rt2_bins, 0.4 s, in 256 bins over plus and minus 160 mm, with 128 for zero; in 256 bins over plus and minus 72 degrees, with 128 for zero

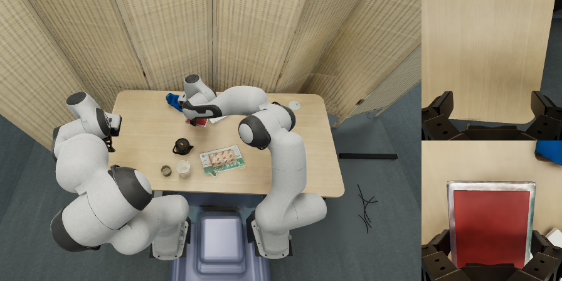R 585 118 87, -2 0 -100, 95 -30 -2, 83. L 348 495 258, 0 0 -100, -100 -1 0, 85. Camera -141 31 1173, 47 1 -88, -1 -100 -1

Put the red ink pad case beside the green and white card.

0 128 128 128 128 128 128 52 128 128 128 128 128 128 0
